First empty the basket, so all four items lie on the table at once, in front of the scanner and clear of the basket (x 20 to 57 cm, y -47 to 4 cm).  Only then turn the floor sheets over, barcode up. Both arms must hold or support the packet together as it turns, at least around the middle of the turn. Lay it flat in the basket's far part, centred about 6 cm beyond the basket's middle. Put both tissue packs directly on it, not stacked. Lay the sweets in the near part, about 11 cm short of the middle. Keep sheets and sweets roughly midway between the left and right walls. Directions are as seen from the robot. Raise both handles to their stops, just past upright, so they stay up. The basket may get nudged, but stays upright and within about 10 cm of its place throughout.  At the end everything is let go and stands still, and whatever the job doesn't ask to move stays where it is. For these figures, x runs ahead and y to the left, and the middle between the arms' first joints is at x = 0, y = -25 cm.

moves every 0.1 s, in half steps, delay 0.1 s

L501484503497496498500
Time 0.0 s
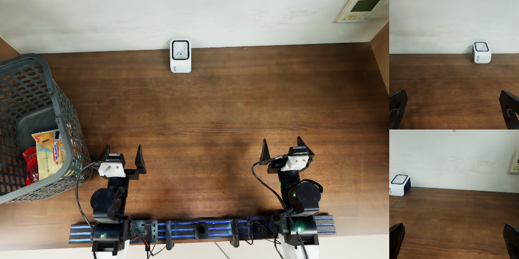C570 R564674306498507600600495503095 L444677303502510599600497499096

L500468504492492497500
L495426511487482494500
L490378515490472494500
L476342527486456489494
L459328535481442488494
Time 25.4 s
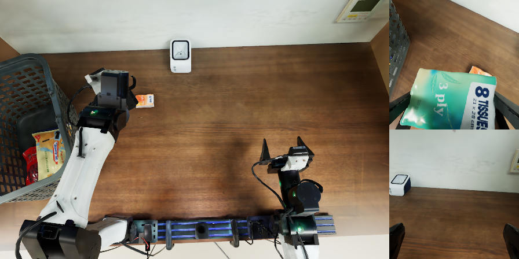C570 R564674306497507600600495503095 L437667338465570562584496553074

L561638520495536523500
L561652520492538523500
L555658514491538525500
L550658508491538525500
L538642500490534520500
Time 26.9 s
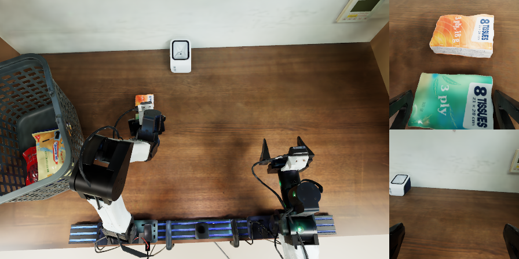C570 R564674306497507600600495503095 L449721344472564572596515525095

L515506495497508498500
L509506496497506498500
L508506495
L508506495
L508506495
L507504497
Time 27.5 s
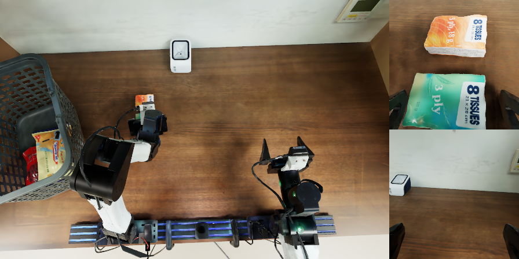C570 R564674306497507600600495503095 L450721344473564572596515523095

L505504496
L507504497
L505504496
L505504496
L505504496
L508486491
L509468486
L510426480
L505390482501498498500
L486336491505494496500
L472294506511490490500
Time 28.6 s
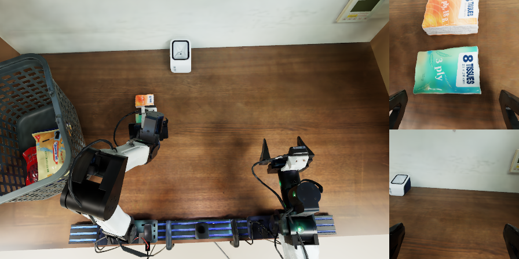C570 R564674306497507600600495503095 L452717335475574562597520515095

L456268524519488486500
L438264527520486487500
L424278516515486488500
L419288508514488490500
L412292501514490490500
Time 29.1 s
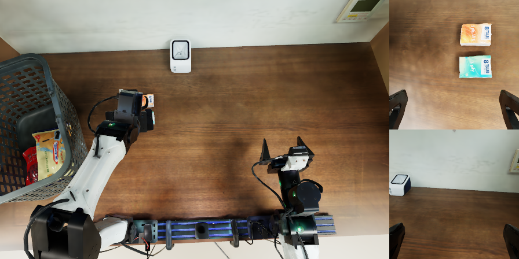C570 R564674306497507600600495503095 L443684330477582553597517516095

L406294495513492491500
L394306485511492490500
L382322480511492490500
L364368468506492487500
L354404462501492484500
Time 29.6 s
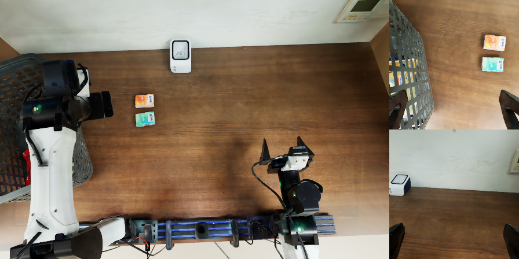C570 R564674306497507600600495503095 L422651324480587546597510523095

L347438453499494483500
L345458454499496483500
L352498454496498483500
L357528457492498486500
L381572463486500489500
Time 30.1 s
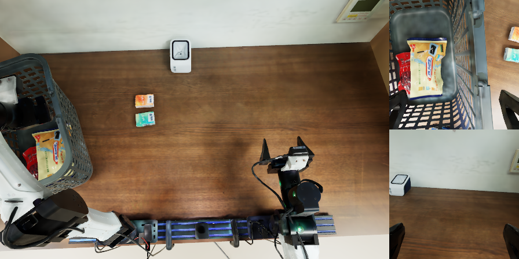C570 R564674306497507600600495503095 L387650311495595532594494533095

L396598470482500491500
L417620474477498492500
L427640473472496492500
L440644472468494494500
L448638470468492499500
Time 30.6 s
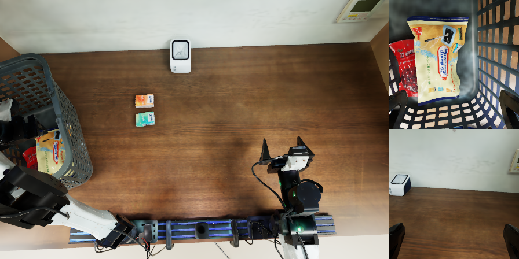C570 R564674306497507600600495503095 L374675308506598517594488533095

L459604472475492503500
L464574475482492505500
L468532480490492508500
L472508485495492511500
L471496486498492511500
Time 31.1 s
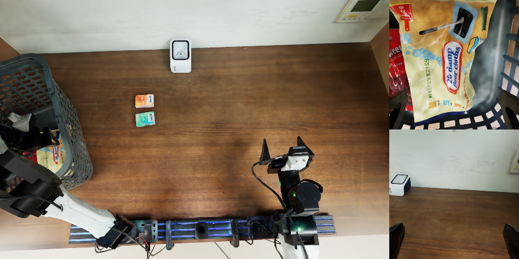C570 R564674306497507600600495503095 L372695305511599504593488534095

L472492487498492511500
L472490487498492511500
L472490487498492511500
L475490491499492509500
L483488494500494507500
